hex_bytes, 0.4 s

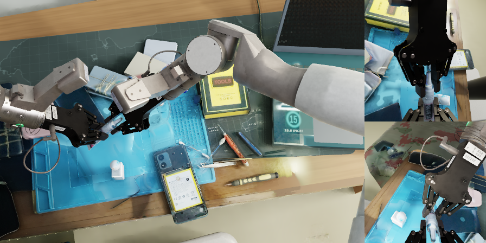R -139 825 275, -73 60 -31, -50 -17 85, 18. L -165 841 265, 71 71 -2, 23 -25 -94, 15. Camera 969, 0 95 32, 100 0 0

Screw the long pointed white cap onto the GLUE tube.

8017FF8028057FBC28D0E8048098027F9802802FFF
